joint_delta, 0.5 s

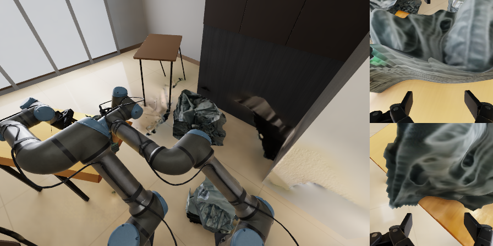R joints -36 -150 -30 -78 104 -71, 590 471 714, -8 34 -94, 81 57 14, 88. L joints -33 -130 -62 -95 70 133, 555 676 706, 13 -43 -89, -96 -29 0, 88. Camera -93 23 1515, 70 0 -72, 3 -100 3

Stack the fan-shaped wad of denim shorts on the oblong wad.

R501489487522500502500 L494503469532498494501
